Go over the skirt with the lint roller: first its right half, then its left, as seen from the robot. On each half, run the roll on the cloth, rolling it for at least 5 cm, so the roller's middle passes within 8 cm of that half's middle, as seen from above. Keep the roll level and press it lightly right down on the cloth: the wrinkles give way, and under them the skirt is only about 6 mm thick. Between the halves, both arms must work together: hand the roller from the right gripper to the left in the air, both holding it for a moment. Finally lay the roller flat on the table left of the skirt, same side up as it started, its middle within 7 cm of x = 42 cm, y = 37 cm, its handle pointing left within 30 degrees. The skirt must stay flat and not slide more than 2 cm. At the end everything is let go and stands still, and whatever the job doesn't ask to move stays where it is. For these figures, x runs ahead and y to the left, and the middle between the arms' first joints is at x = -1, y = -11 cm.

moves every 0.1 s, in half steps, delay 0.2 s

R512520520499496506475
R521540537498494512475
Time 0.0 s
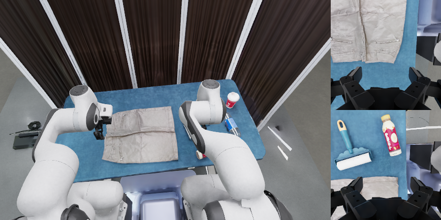C556 R544727370500600495505495400085e550640255 L418726364502600500509500400085e425640246

R530554550498492516476
R535572561495490520491
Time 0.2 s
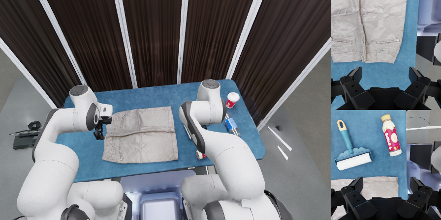C556 R545727371500600496506496400076e550639256 L418726364502600500509500400085e425640246

R536580567493490521500
R532576569493490523500
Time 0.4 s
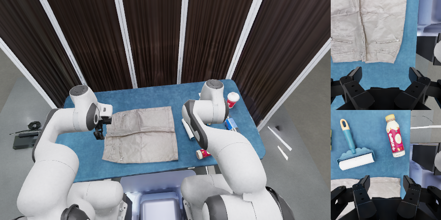C556 R548732375496600496508497400060e551637261 L418726364502600500509500400085e425640246

R531574573493490523500
R531572576495490524500
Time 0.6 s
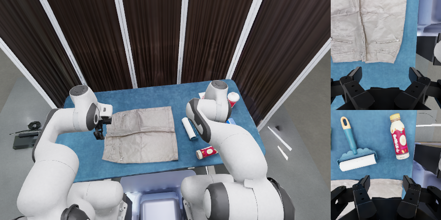C556 R551737379491599495511496401060e552635268 L418726364502600500509500400085e425640246

R527570574495490522500
R529572576495488522500
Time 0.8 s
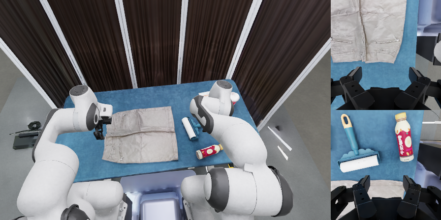C556 R554742383485599494514496401060e553633277 L418726364502600500509500400085e425640246

R529572576497488522500
R531572575497488520500
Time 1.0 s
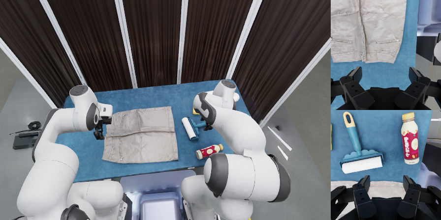C556 R556746387480598492516496401060e553632286 L418726364502600500509500400085e425640246

R533574577497490520500
R535576577497490520500
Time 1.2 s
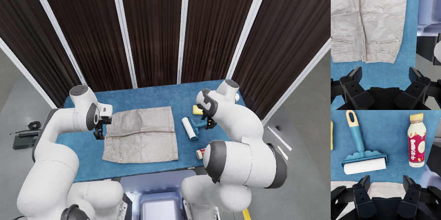C556 R558751392475596491519496402060e553632295 L418726364502600500509500400085e425640246

R535574575497490520500
R537576575495488520500
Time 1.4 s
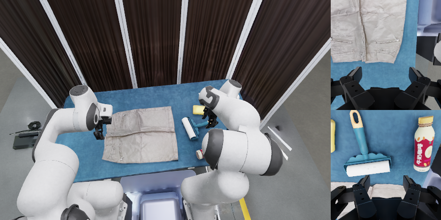C556 R560754395471595491521497402060e553632301 L418726364502600500509500400085e425640246

R535574573495488520500
R534570569495490520500
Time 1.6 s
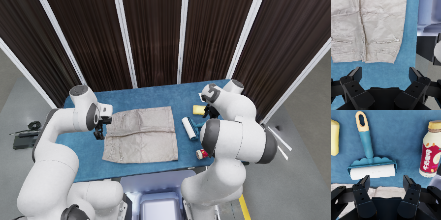C556 R563760401466594490524498403060e553635313 L418726364502600500509500400085e425640246

R527554554496492516500
R524546545496492514500
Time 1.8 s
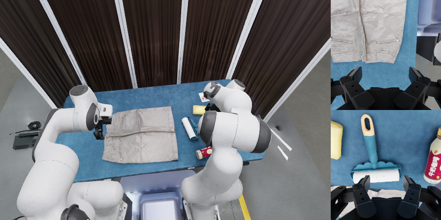C556 R565765406463592488527498404060e553638322 L418726364502600500509500400085e425640246

R517536539496494514500
R514530536498494514500
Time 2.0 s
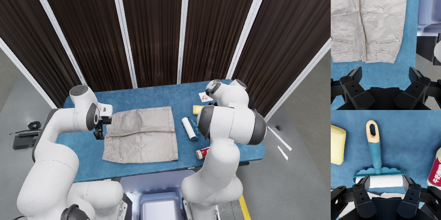C556 R568769409461591486528498404060e554641328 L418726364502600500509500400085e425640246

R510528534500496512500
R508526529500496512500
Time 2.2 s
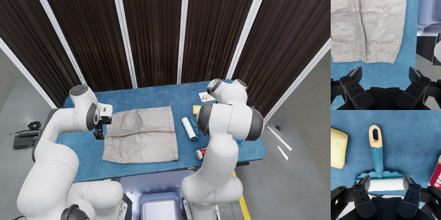C556 R569771411459590485530498405060e554643332 L418726364502600500509500400085e425640246

R505524525501496510500
R503522523499496510500
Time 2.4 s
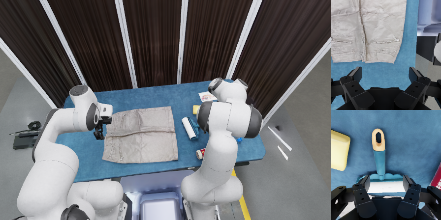C556 R570772412458589485530498405060e554645335 L418726364502600500509500400085e425640246

R501520520499498510500
R501520520499498510500
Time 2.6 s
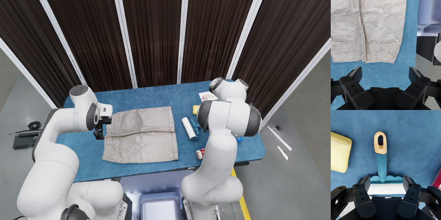C556 R571774413457589484531498405060e555646337 L418726364502600500509500400085e425640246

R501520520501498510500
R500516516501498510500
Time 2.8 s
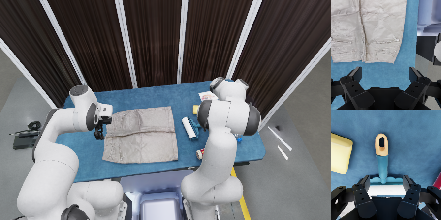C556 R572774414456588484532498405060e555647338 L418726364502600500509500400085e425640246

R498512512501498508500
R495508509501498506500
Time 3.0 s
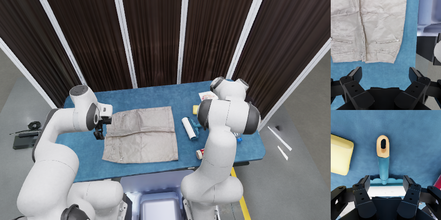C556 R572776415455588483532498405060e556649340 L418726364502600500509500400085e425640246

R493506507501500506500
R493504507501500506500
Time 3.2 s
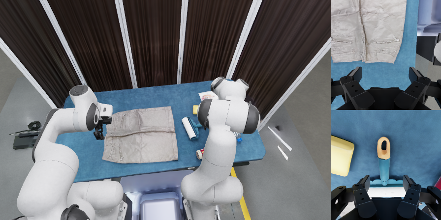C556 R572776416455588483533498405060e556649341 L418726364502600500509500400085e425640246

R493506507501500506500
R495506505
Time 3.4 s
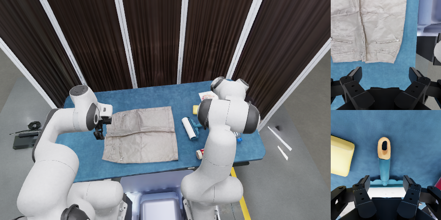C556 R572776416455588483533499405060e556649341 L418726364502600500509500400085e425640246

R499506504
R500504502
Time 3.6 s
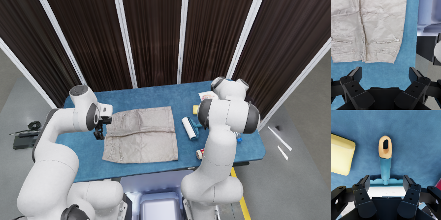C556 R572776416454587483533499405060e556649341 L418726364502600500509500400085e425640246

hold
hold
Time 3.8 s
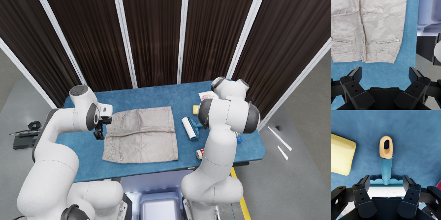C556 R572777416453587484533500405060e557650342 L418726364502600500509500400085e425640246

hold
hold
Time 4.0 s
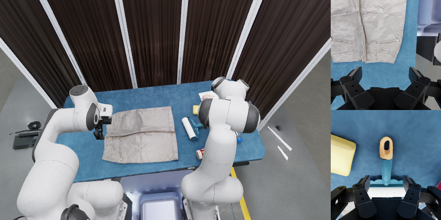C556 R572777417453587483533500405060e557650342 L418726364502600500509500400085e425640246

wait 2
R500522498
R502546498
R502572500
R506590501
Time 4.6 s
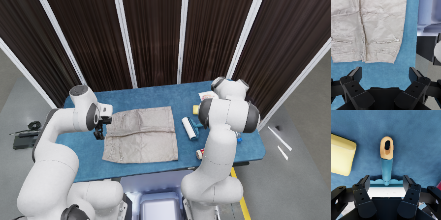C556 R571778417452586483533500406060e557651343 L418726364502600500509500400085e425640246

R508586503
R509574505
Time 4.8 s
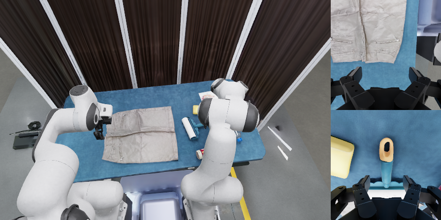C556 R571781416452586483533500406060e557652344 L418726364502600500509500400085e425640246

R509546509
R509524511
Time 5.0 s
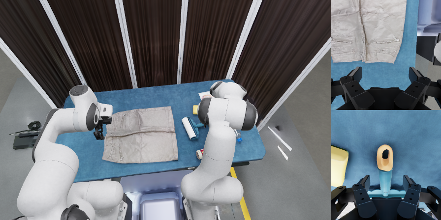C556 R571789415452586482533499406060e558656348 L418726364502600500509500400085e425640246

R507508511
R507502511
